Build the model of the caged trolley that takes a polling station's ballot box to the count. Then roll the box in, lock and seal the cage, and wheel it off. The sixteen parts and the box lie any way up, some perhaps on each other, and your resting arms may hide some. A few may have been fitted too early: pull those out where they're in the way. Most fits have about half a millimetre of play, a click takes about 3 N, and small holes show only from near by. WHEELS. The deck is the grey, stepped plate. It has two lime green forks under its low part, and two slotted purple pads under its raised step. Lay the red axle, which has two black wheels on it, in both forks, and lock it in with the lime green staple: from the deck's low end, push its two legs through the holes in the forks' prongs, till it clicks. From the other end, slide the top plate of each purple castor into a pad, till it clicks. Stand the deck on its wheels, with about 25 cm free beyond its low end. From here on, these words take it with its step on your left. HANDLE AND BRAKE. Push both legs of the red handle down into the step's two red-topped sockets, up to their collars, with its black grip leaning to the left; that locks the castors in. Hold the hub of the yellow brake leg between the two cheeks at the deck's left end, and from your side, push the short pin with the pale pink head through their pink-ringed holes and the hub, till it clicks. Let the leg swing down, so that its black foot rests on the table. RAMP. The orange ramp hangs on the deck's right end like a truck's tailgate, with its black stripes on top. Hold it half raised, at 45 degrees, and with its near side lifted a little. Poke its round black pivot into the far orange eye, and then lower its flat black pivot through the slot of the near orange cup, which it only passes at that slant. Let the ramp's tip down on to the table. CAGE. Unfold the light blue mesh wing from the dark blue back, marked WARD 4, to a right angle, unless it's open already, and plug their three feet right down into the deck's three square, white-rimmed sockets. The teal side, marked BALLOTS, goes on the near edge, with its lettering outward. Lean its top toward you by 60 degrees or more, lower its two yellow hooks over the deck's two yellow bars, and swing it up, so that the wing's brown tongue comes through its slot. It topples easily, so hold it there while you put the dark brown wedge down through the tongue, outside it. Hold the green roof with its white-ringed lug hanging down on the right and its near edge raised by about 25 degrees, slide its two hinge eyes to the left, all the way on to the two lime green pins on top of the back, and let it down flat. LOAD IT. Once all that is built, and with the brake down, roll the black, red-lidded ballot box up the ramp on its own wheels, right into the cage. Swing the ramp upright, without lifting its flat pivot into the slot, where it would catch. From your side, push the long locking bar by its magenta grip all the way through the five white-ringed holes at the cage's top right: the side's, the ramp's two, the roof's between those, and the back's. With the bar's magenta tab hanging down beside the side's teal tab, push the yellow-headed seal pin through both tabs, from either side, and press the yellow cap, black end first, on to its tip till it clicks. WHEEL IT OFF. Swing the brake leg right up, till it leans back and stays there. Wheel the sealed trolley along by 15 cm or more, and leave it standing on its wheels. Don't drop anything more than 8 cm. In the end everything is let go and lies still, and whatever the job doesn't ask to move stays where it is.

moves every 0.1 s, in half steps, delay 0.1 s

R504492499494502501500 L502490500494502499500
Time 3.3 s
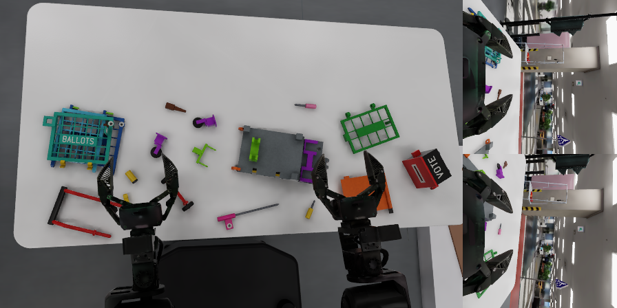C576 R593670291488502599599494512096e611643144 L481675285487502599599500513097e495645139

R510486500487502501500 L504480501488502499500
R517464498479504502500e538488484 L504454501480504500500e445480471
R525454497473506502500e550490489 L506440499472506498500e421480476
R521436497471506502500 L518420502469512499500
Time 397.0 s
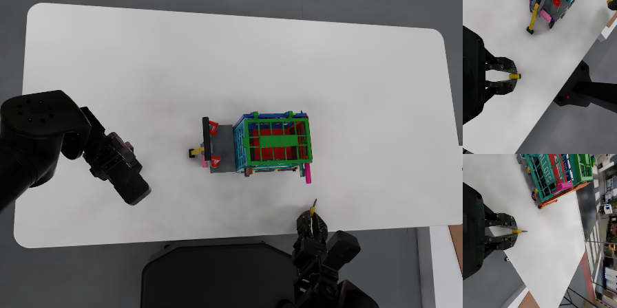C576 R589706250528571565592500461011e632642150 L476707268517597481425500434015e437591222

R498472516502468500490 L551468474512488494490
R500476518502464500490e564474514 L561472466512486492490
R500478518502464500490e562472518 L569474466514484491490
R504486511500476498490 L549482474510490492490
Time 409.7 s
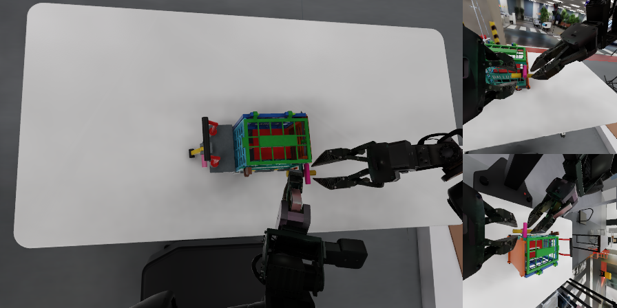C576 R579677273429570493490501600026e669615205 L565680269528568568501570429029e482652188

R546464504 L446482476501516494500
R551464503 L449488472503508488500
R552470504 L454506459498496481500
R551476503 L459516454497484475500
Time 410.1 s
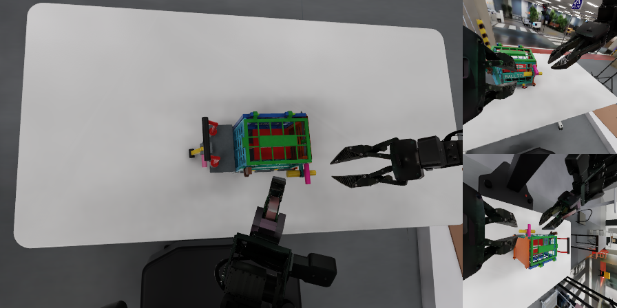C576 R587670274429570493490500600026e673610203 L556677265537565567500572430029e466648183

R542486503 L464526451496478472500
R530492503 L464532451494476472500
R516498500 L462530461494476470471
R509500498 L458528466494474470471
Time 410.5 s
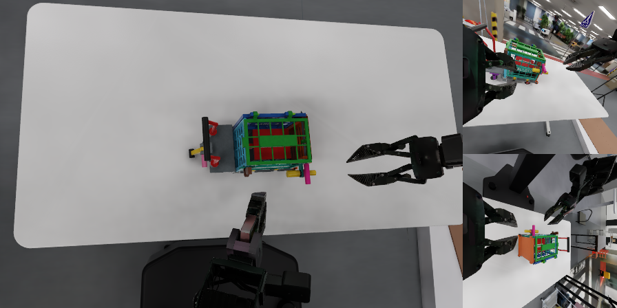C576 R594667274429570493490500600026e675606202 L549682256540557572529567431022e458643164

R503502497 L454528477496474470479
L457530480496474470500
L451532489496474472500
L454532494494474472500
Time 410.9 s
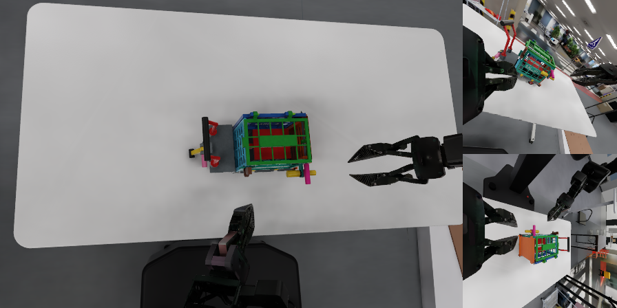C576 R594667274429570493490500600026e675606202 L542686253539549578555556438000e456637149

L452532504496474472500
L455532508496474470500
L454532514496474472500
L453532518496474472500
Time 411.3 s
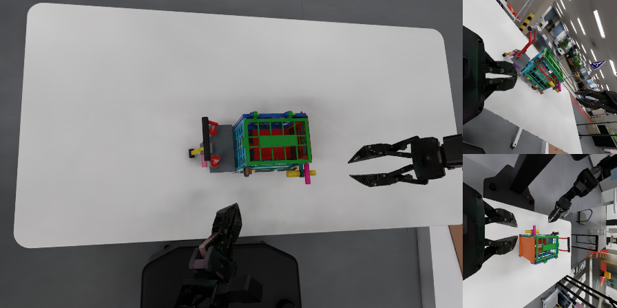C576 R594667274429571493490501600026e675606201 L534692255535543583576540448000e457634141

L455530527498472471500
L454530533498472471500
L457530538496474470500
L458526540497476475500
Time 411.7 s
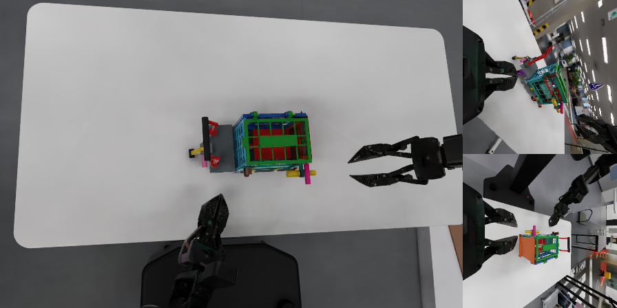C576 R594667274429571493490501600026e675606201 L526697261528538588591520463000e463635139

L470516532500484484500
L480512526499488487500
L482510527499490487500
L484508527501490488500
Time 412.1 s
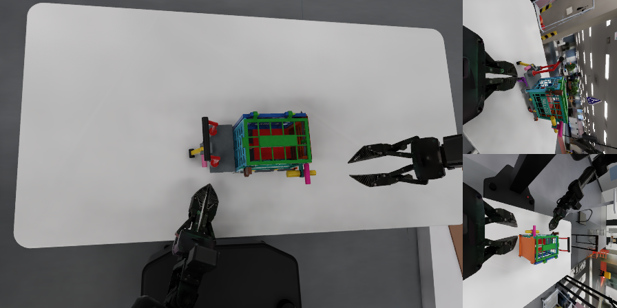C576 R594667274429571493490500600026e675606201 L522700266523536590595510471000e467638139

L485508521500490490500
L490506516500492492500
L493502511501496496500
L493502511501498496500
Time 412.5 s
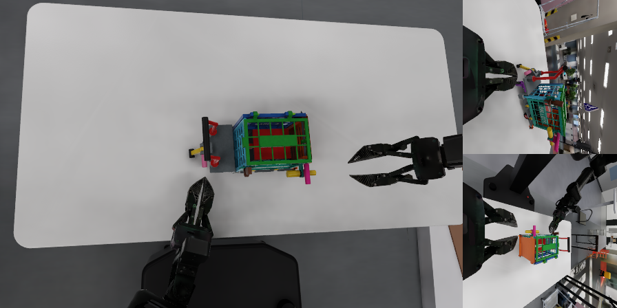C576 R594667274429571493490500600026e675606201 L519701270520535591597504477000e470640141

L493504513499496494500
L491504514499494494500
L493502515499494494500
L496502509
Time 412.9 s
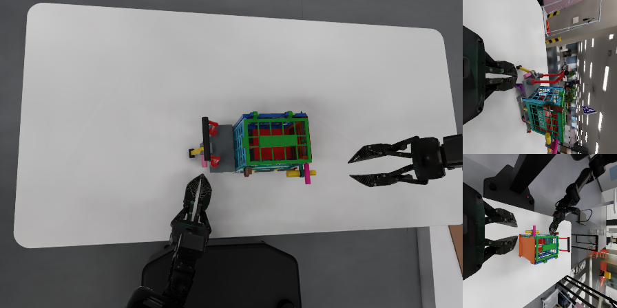C576 R594667274429571493490500600026e675606201 L517702272519535592598500480000e471641141

L499500506
hold
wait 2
L500502508
L501506515
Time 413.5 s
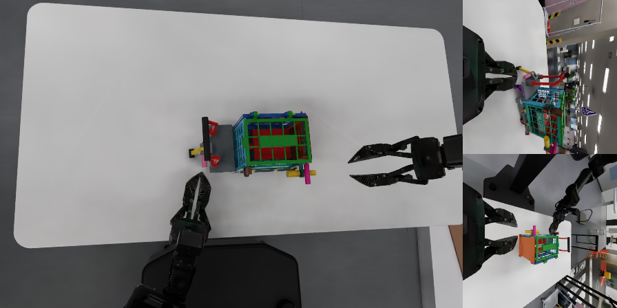C576 R594667274429571493490500600026e675606201 L517702273519535592598500480000e472642143

L502512527
L505516534
L509516543
L513518544
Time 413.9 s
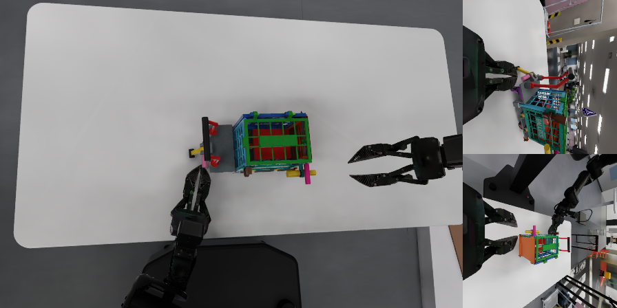C576 R594667274429571493490500600026e675606201 L518705278518535592598500481000e474645146

L513516544e502518546
L511516541e498516547
L509510533
L507506524
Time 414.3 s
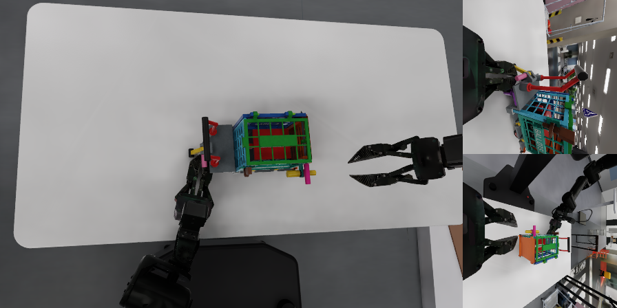C576 R594667274429571493490500600026e675606201 L519708286518535592598500481000e475648154

L500504510500502500500
L491502502500504500500
L476500497500508500500
L466500497500510500500e454486504
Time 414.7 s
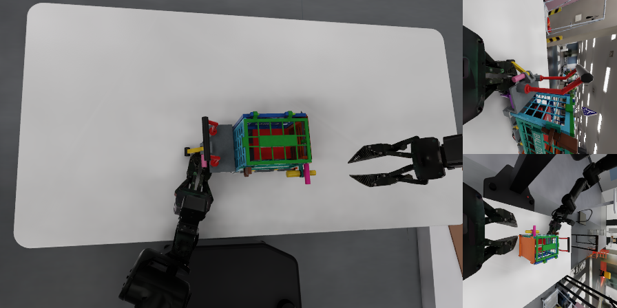C576 R594667274429571493490500600026e675606201 L519708288522534591597499477000e473648157

L458496495500514502500e448482505
L462490496500516502500
L461480500500514502500
L464478496500514502500
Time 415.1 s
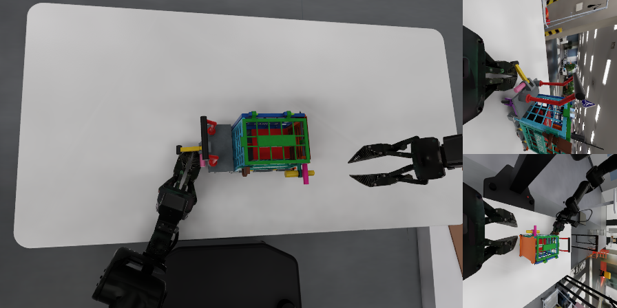C576 R594667274429571493490500600026e675606201 L511706288531535588595499467000e464645157

L470470497502514502500
L476468497502514502500
L484464497500514500500
L490462498500514500500
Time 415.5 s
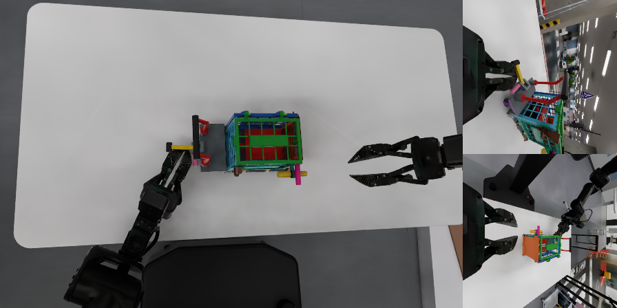C576 R594667274429571493490500600026e675606201 L507701287539534585591499459000e457641158

L498460500500514502500
L503456503502514502500
L514460501502516500500
L518464502500516500500
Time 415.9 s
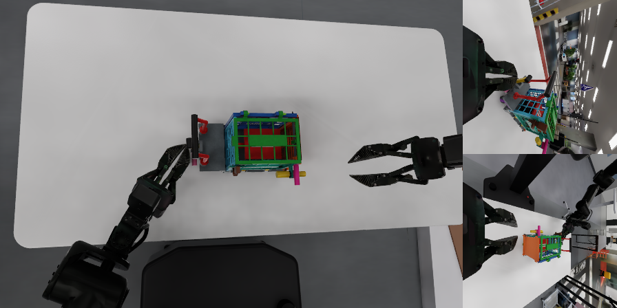C576 R594667274429571493490500600026e675606201 L508693287547535581586499450000e451637159

L524468503500514500500
L530470505502514500500
L534480503502512500500
L534486502500508500500
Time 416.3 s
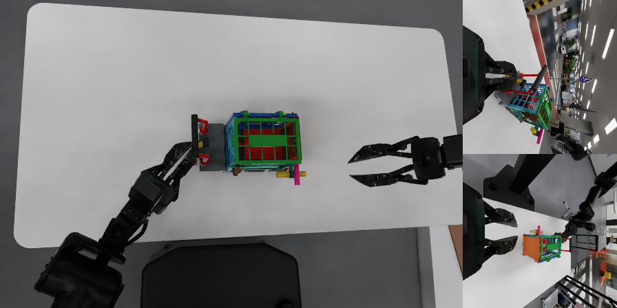C576 R594667274429571493490500600026e675606201 L513687288556534576581500441000e448635162

L529494500
L523496499
L508496492
L498494483
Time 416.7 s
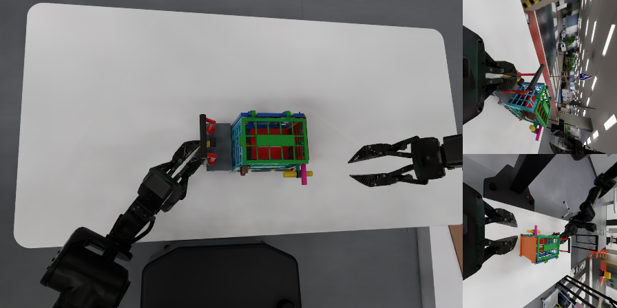C576 R594667274429571493490500600026e675606201 L517685288557534575580499439000e447635163

L477484474498498502500
L463472471495496503500
L452448475491492504500
L445434482487486505500
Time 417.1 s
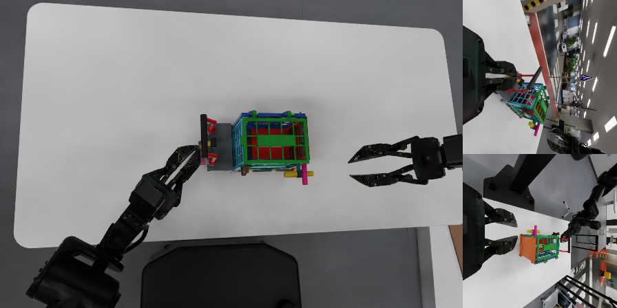C576 R594667274429571493490500600026e675606201 L511679283554538575582497443000e442629159

L443418489484482507500
L444416492482478508500e476464488
L455418498482476508540e489486504
L463422500482474508540
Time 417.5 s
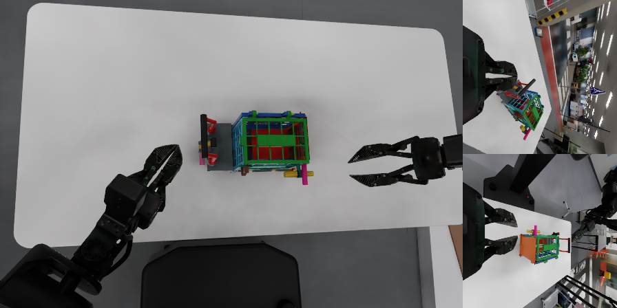C576 R594667274429571493490500600026e675606201 L501667282542549576589493455003e436622158

L478432505481474510534
L490442510481474510515
L511458513482474508500
L524474512482474508500
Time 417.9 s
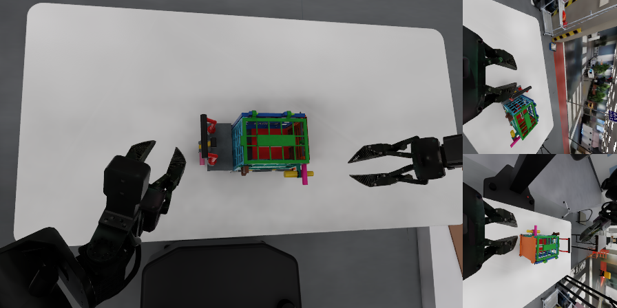C576 R594667274429571493490500600026e675606201 L497656281520566573598493479040e438626173

L550496507480476506500
L562506506478476505500
L551508501485488503500
L544508504491494502500e510494556
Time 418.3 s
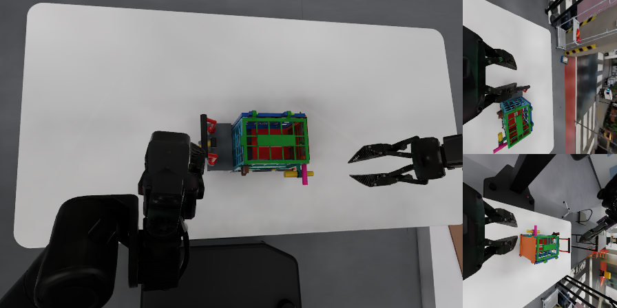C576 R594667274429571493490500600026e675606201 L504656281506575566600495496040e442630190

L534512503491490504500e501482551
L535514498491492504500
L529512498493494503500
L521510498493496505500e474436554
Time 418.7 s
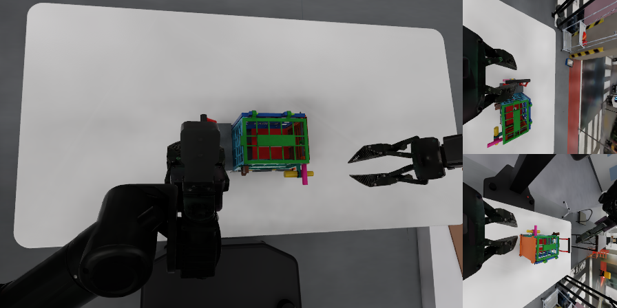C576 R594667274429571493490500600026e675606201 L512658282501579561600496504040e442625202

L516508500495496505500e478440551
L510506502497496505500
L513508499
L511508498497498503500
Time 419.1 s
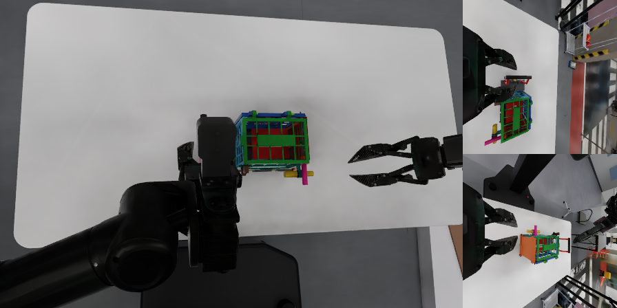C576 R594667274429571493490500600026e675606201 L515659282498581558600498507040e440616210

L511508498496496501500e498462534
L504504499
hold
hold
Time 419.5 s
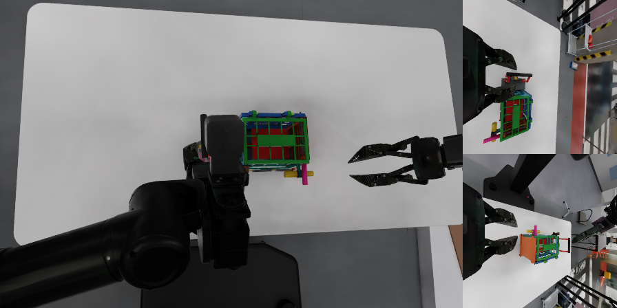C576 R594667274429571493490500600026e675606201 L517659282497582557600498508040e439612214

L498504500
L498504500
hold
hold
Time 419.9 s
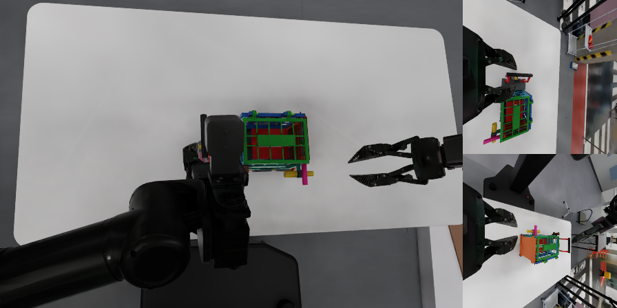C576 R594667274429571493490500600026e675606201 L517660282497582557600498508040e439611215

hold
L497502503
L496506507
L495512513500504502500
L494518517e494480507
L491522521e494478509
L491524521500502502500
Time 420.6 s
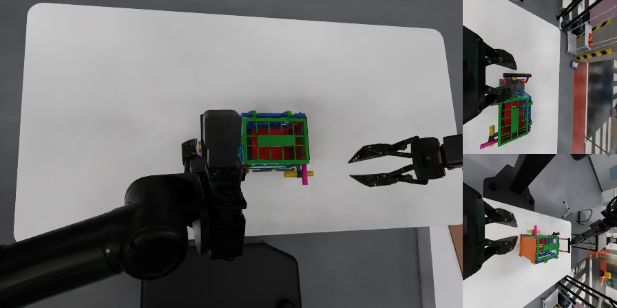C576 R594667274429571493490500600026e675606201 L516663286497582557600499507040e439610215

L496524518
L498524516
L502518511
L501516506
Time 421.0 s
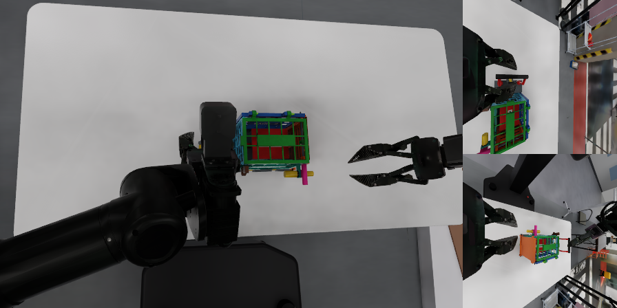C576 R594667274429571493490500600026e675606201 L515667289497582557600499506040e439609216

L504510501500502500476
L505506497500502500476e497492503
L505504495498502500481e497490503
L500500498500500500493
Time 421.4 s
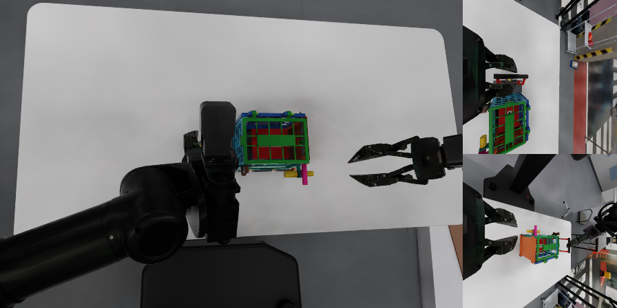C576 R594667274429571493490500600026e675606201 L515668289497582557600499506021e439609217

hold
hold
hold
hold
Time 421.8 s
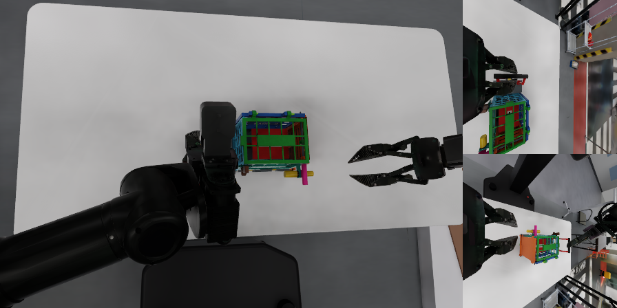C576 R594667274429571493490500600026e675606201 L515668289497582557600499506017e439608217

L496502499
L492502498
L484500498
L478500499
L463500500
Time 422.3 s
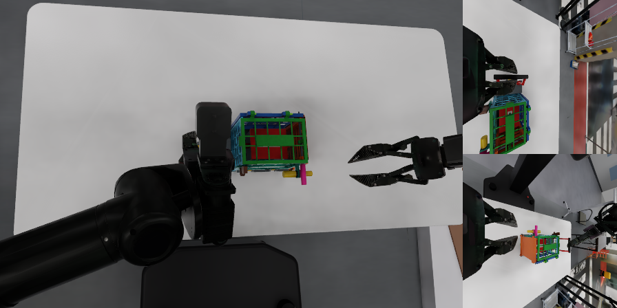C576 R594667274429571493490500600026e675606201 L512668289497582557600499506017e437607214

L455500498
L443498498
L439498497
L437498498
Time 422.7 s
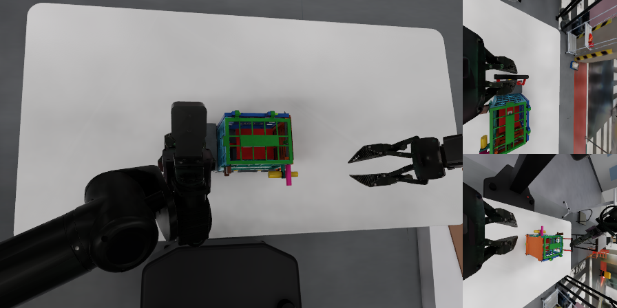C576 R594667274429571493490500600026e675606201 L502668288498582557600499505017e432602208

L435500498
L435500498
L435500498
L435498498
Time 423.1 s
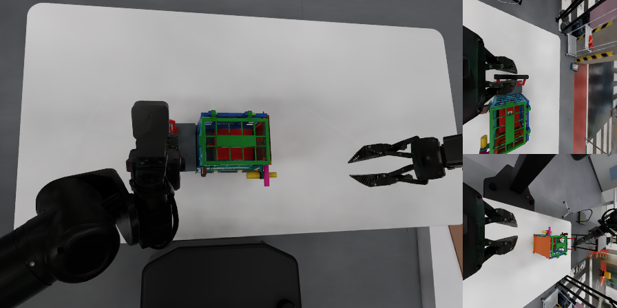C576 R594667274429571493490500600026e675606201 L490668288498582557600499505017e426596200

L433498497
L457498501
L463500500
L465500500
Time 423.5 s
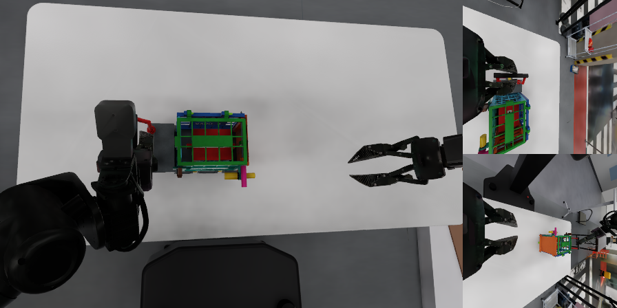C576 R594667274429571493490500600026e675606201 L481668287498582557600499505017e423591194

L461500500
L467498501
L471498502
L477498501
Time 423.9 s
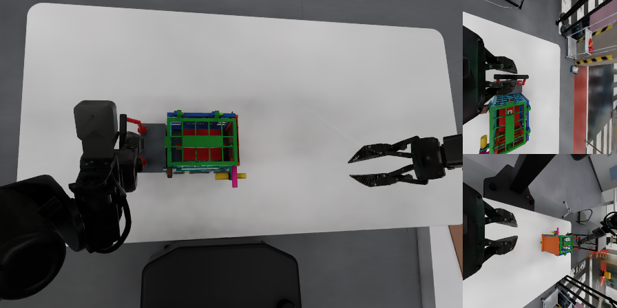C576 R594667274429571493490500600026e675606201 L475668287498582557600499506017e422589191

L483498502
L485498501
L483498502
L483498502
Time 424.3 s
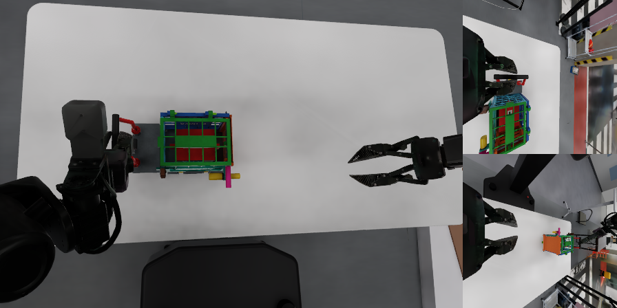C576 R594667274429571493490500600026e675606201 L471668287498582557600499506017e422587189

L485498503
L489498502
L493498503500500500524
L495498503500500500524
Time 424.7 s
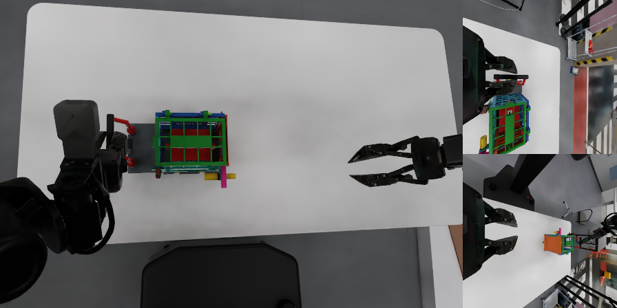C576 R594667274429571493490500600026e675606201 L469669286497583556600499506021e421586188

L499498504500500500519
L499496504500500500507
L501496504
L501496504
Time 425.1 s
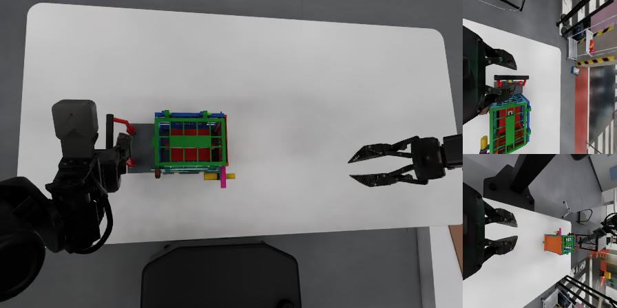C576 R594667274429571493490500600026e675606201 L469669286497583556600499506040e421586188

L502498502
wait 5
L499492496
L500486492
L500472482
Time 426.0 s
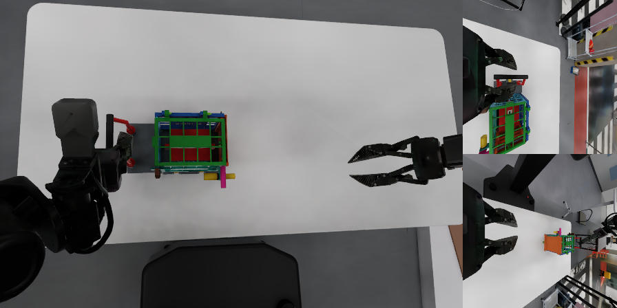C576 R594667274429571493490500600027e675606201 L469667286498583556600499506040e421585187

L499464475
L498450471
L499442467
L500434471
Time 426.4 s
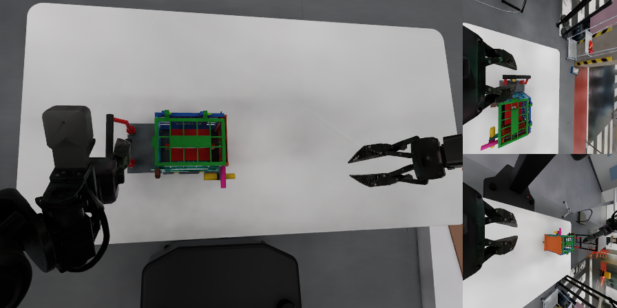C576 R594667274429571493490500600027e675606201 L469658280498583556600499506040e420581182

L500434473
L498444481
L497458487
L497478493
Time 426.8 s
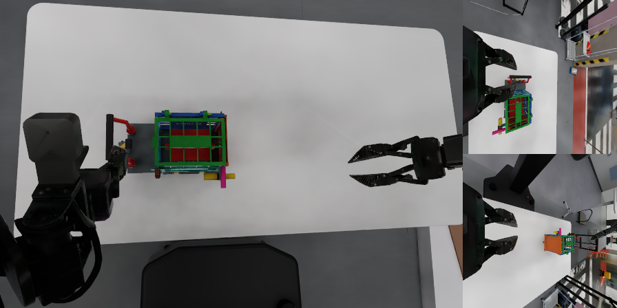C576 R594667274429571493490500600027e675606201 L470649276498583556600499506040e420577177

L498492498
hold
hold
hold
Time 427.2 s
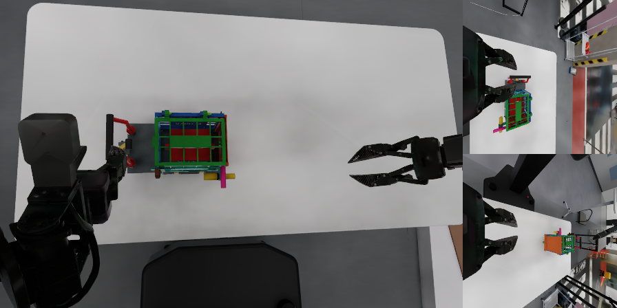C576 R594667274429571493490500600027e675606201 L469647276497583556600499506040e420576176

hold
hold
hold
hold
